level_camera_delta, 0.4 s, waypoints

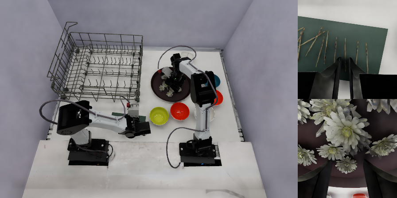R 213 958 588, -7 100 4, 53 0 85, 58. L -70 954 334, -2 75 67, 100 2 1, 13. Camera 976, 2 88 47, 100 -2 0

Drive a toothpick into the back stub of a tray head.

R501500497499500499494 L500502500500500500487
